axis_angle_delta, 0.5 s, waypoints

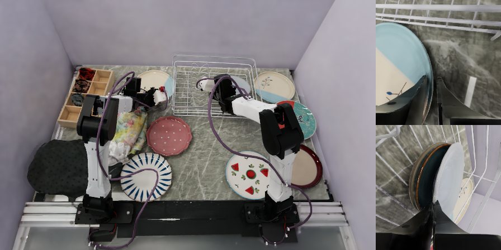R 517 -179 92, 80 -6 -59, 55 -34 77, 4. L 505 135 22, 42 -74 -52, -89 -23 -39, 17. Camera -187 50 964, 51 -4 -86, -1 -100 4

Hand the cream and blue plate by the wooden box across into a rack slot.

right position: 0.0 0.0 0.0; rotation: 0.82 -0.06 0.57 0.7; gripper: 0.0
left position: -0.3 0.1 -0.1; rotation: 0.33 0.85 0.41 0.7; gripper: 0.8
